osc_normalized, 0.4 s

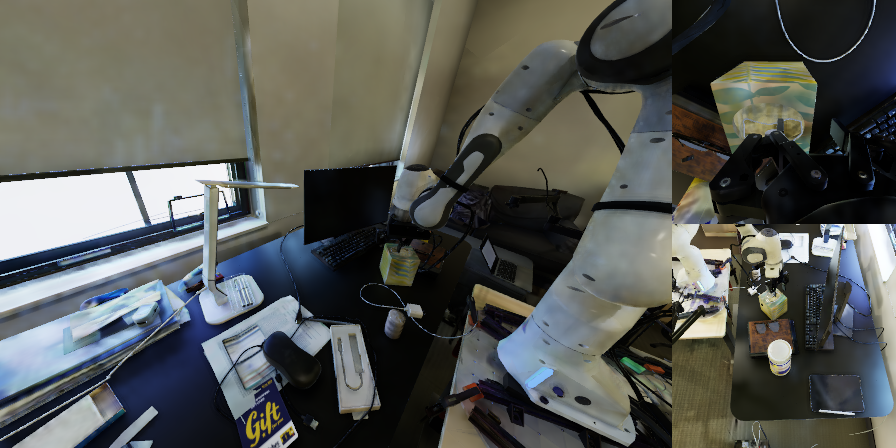R 450 -151 133, 10 -14 -99, 80 60 0, 62. Camera 237 543 576, 51 -73 -45, -79 -61 8

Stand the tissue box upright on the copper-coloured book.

[0.004, -0.008, -0.053, 0.000, 0.000, 0.000, -0.41]
